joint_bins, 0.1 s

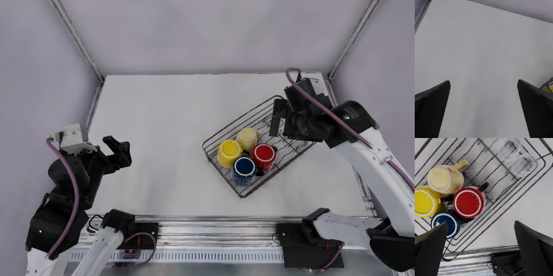R joints 29 71 83 -69 21 32, 250 -211 276, 62 -5 -78, -13 -99 -3, 86. L joints -16 21 49 -43 -18 -17, 187 298 298, 97 5 -25, 11 -97 21, 86. Camera -113 13 858, 50 3 -86, 1 -100 -3

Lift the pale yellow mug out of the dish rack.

127 140 134 124 123 130 255 128 128 128 128 128 128 255
